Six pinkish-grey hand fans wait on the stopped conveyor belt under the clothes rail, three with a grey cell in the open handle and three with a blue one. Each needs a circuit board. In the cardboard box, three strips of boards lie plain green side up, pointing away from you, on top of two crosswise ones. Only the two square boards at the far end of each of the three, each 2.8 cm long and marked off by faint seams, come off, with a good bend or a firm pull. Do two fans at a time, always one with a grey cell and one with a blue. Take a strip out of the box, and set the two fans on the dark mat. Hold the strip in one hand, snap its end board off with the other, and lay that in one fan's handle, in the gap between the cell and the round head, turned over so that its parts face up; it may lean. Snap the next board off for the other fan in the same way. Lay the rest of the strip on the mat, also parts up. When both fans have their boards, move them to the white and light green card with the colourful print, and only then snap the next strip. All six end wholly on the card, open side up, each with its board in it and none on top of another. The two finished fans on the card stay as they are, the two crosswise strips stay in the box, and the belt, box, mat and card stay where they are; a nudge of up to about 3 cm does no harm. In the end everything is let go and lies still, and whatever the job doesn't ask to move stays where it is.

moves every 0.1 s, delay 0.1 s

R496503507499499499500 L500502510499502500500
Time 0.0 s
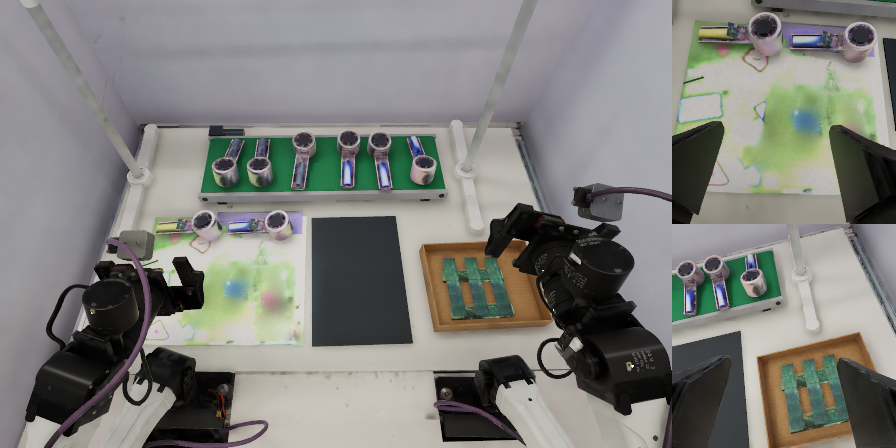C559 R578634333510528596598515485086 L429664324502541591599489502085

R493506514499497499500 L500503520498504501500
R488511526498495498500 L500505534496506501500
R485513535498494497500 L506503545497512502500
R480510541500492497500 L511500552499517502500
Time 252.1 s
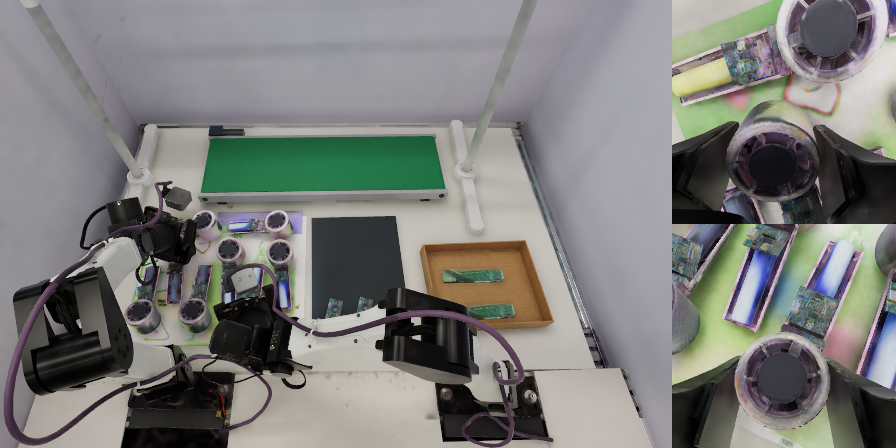C559 R454704321461553575590506543067 L411706361516575564595505470067

R500503499
R501504499
R501504499
R501504499
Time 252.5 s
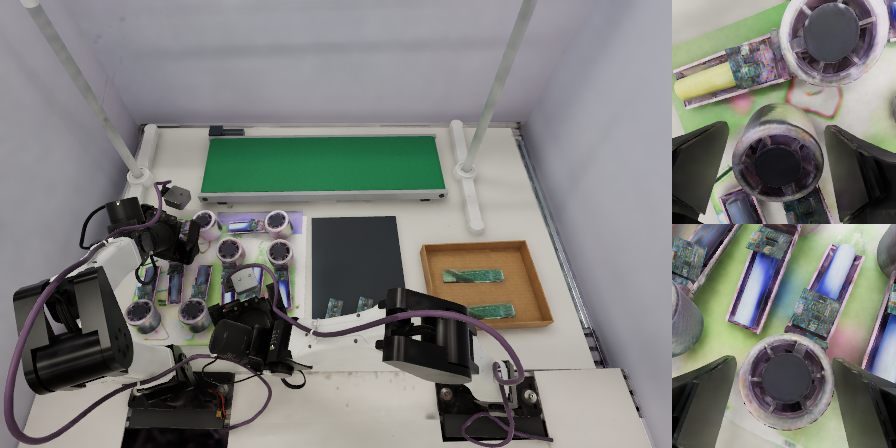C559 R454704321460553575590506543077 L411706362516575565595505470077

R502500498 L500497498
R502496497 L500493497
R504484494 L499480493
R505473491 L499467490
R505458490 L498452490
R503441489 L498442494
R508432489500500505500 L505442490501499501500
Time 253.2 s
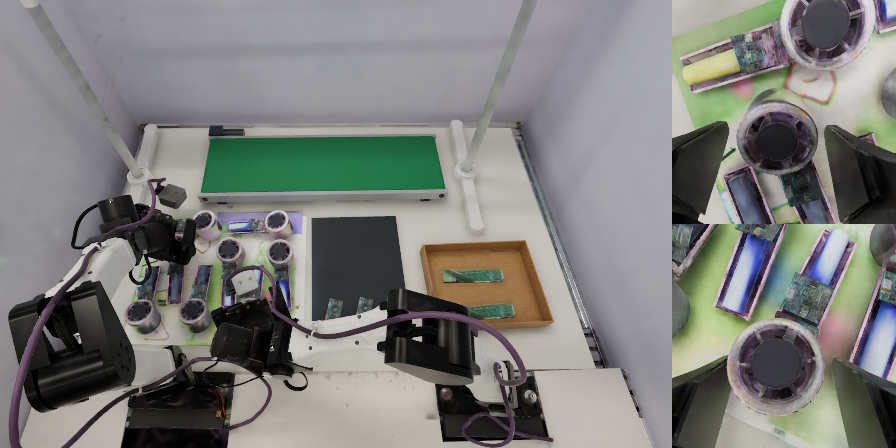C559 R457704320463556574590501544077 L410699359515575564596505472077

R516431489500500506500 L513447482500497499500
R530445488500500505500 L522454474499494498500
R540461487 L525457471499491497500
R549476487 L526459471499489498500
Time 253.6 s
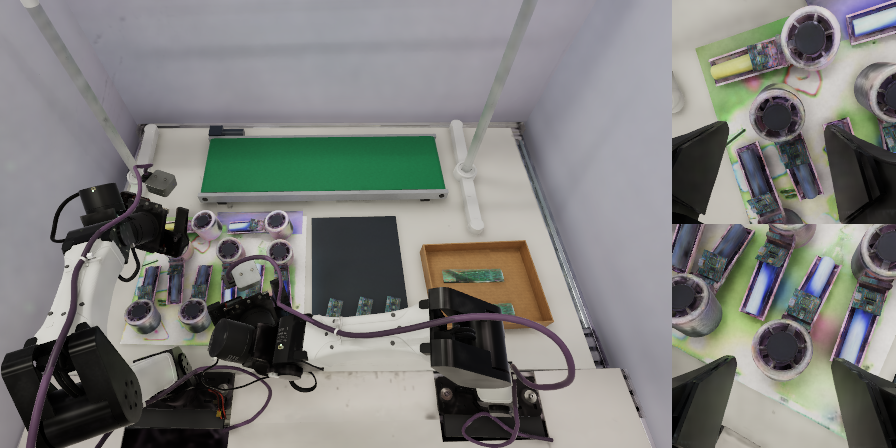C559 R460688316459554574589506545077 L413684356515572568596505474077

R538484490 L517469477498489498500
R537483491 L515469477499488498500
R538481491 L515468477499487498500
R547480489 L519463474500486499500
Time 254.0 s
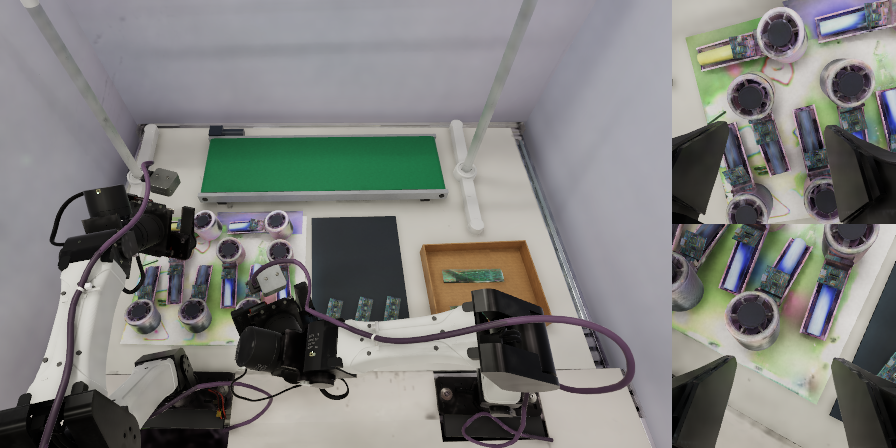C559 R471686312460555573589505545077 L420676349513571569598502480077

R539479491502502501500 L515465479501488500500
R535479492502502502500 L511467479501487500500
R532484494502503501500 L507472479499486500500
R534490494 L508473480499487500500
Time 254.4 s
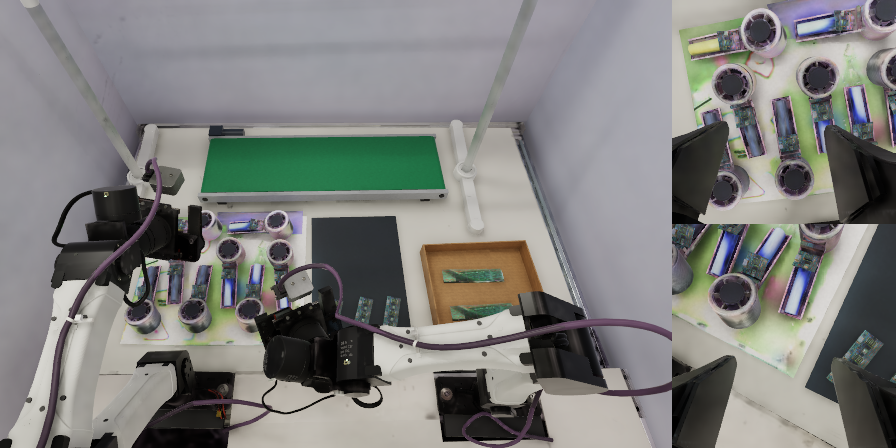C559 R483681308459554573589507545077 L428667343510570570599500486077

R532489495 L507473482501488500500
R527488496 L502476484502488500500
R522490498 L499481487501489501500
R519492499 L498482489501490501500
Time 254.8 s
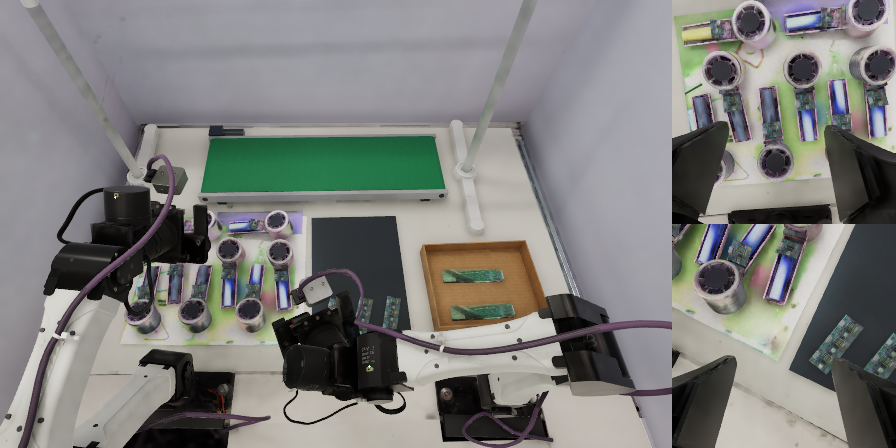C559 R489679306459554573589507545077 L432662339507570571600498492077

R517493499 L498482491502491502500
R517493499 L498482492503492502500
R516492499 L497482492503492502500
R516491500 L497482493503493502500
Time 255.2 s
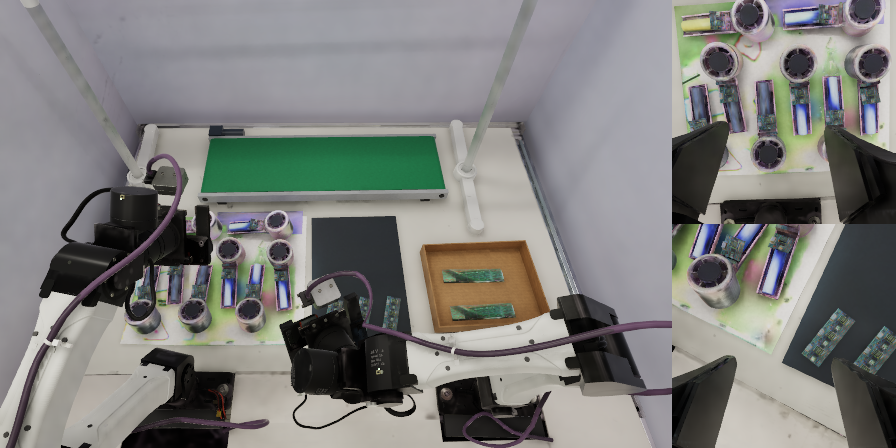C559 R492679305460555573589506545077 L433660337505571570600498495077

R515492500 L496481494503493502500
R512493501 L495484495503494502500
R510494501 L493486496503494502500
R508494502 L493488497503495502500
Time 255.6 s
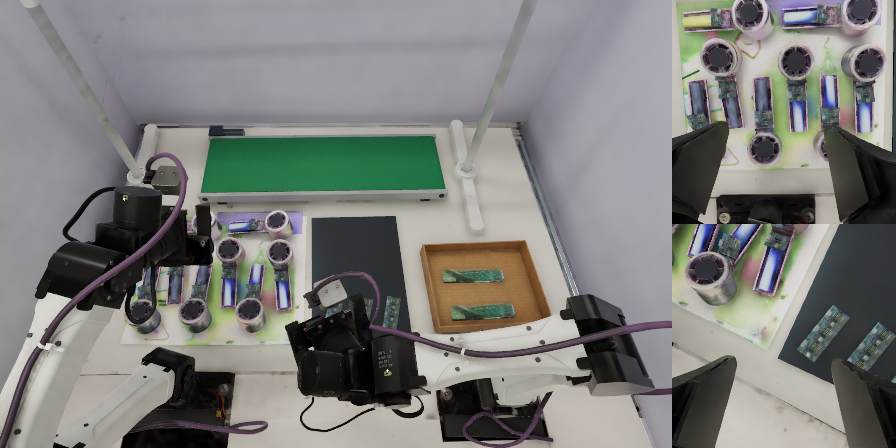C559 R494678305460555573589506544077 L434658336503571570600498497077

R508494502 L494488498503496502500
R508494502 L494487498504497502500
R508494502 L494487499504497502500
R507495502 L495489499504497502500
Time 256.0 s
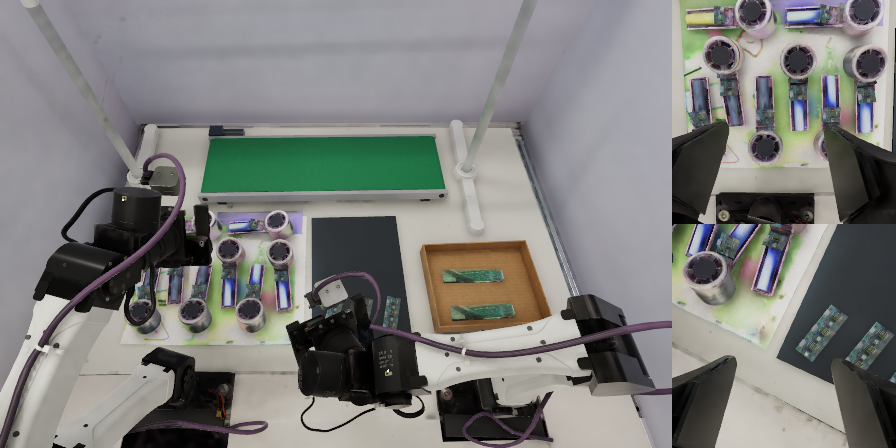C559 R494678305460555574590506544077 L434657336502571571600498499077

R505497501 L496493499502498502500
R502499500 L498497499
hold
hold
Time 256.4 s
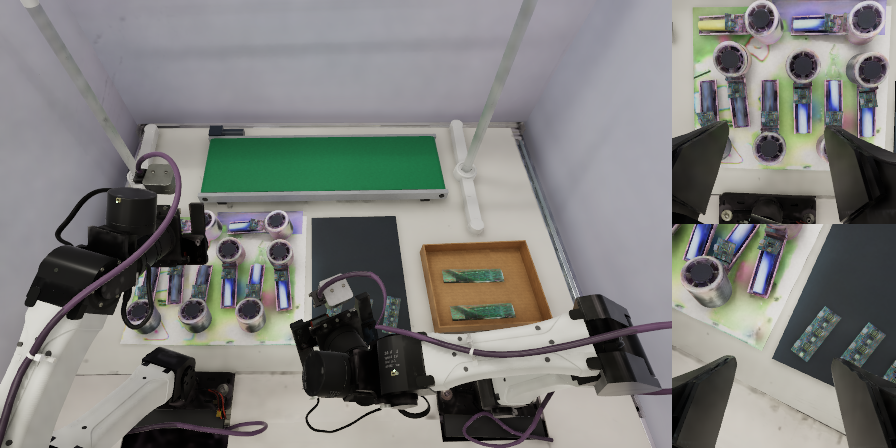C559 R496677305461553575590506543077 L432655335499568573600500501077

L501502501
L501502501
L501502501
L501502501
L501502501
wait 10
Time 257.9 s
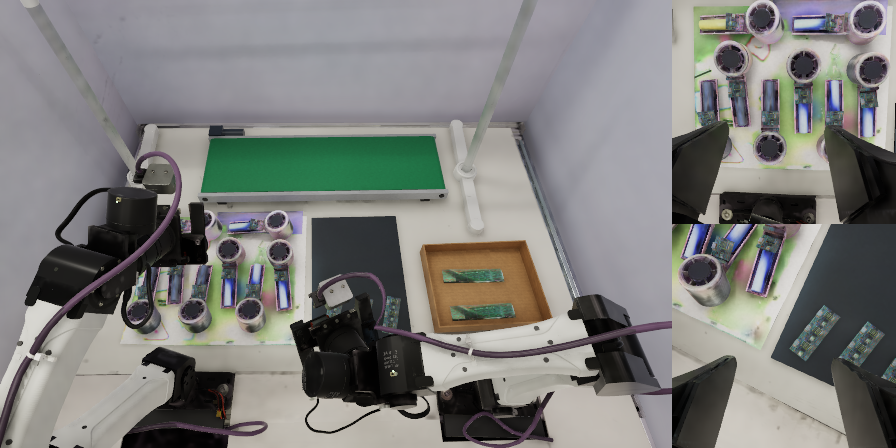C559 R496677305461554575590505543077 L432655335499568573600500501077

hold
hold
hold
hold
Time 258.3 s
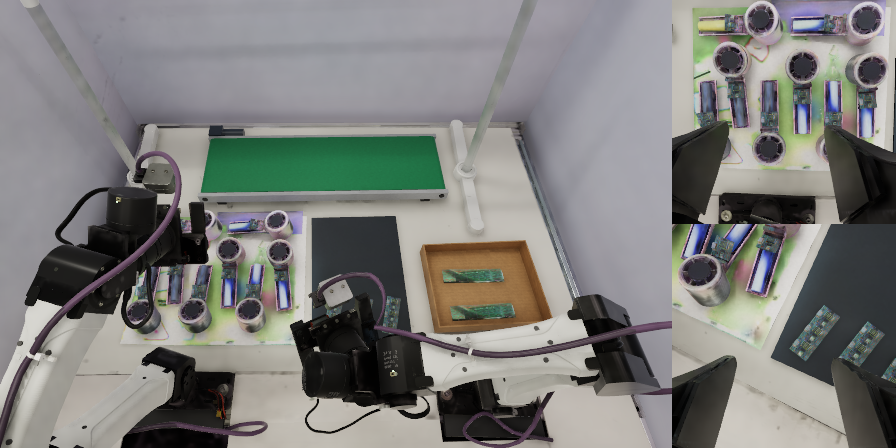C559 R496677305461554575590505543077 L433655335500568573600499501077

done
